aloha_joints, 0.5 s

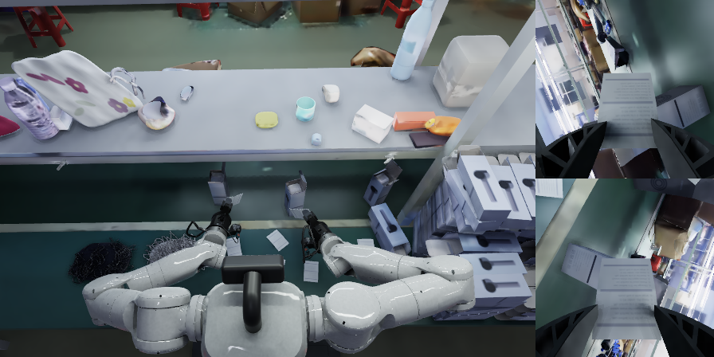R joints -19 -15 -30 -124 -32 36 -5, 429 -178 193, 84 35 -42, 26 42 87, 51. L joints 64 -36 -23 -117 59 48 -22, 484 137 196, 93 -12 -35, -28 35 -89, 51. Camera -154 -40 1290, 57 1 -82, 0 -100 -2
[1.118, -0.637, -0.398, -2.049, 1.026, 0.836, -0.389, 0.57, -0.334, -0.255, -0.523, -2.160, -0.552, 0.623, -0.090, 0.57]

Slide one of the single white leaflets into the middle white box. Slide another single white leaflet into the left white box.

[0.787, -0.480, -0.212, -2.105, 1.573, 0.467, -0.836, 0.11, -0.075, -0.283, -0.635, -2.223, -1.351, 0.519, 0.493, 0.12]
